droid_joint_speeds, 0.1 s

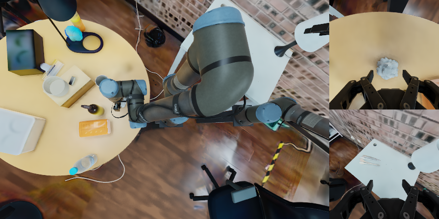R joints -73 -53 -112 -78 83 15, 371 -335 423, 48 0 -88, 0 -100 0, 88. L joints 7 -88 -146 -36 89 192, 94 609 18, 0 0 -100, -100 9 0, 87. Camera -64 464 880, 12 -16 -98, -1 -99 16

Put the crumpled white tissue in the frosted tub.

[0.00, 0.00, 0.00, 0.00, 0.00, 0.00, 0.00, 0.00, -0.27, -0.07, 0.33, 0.00, 0.00, 0.00]
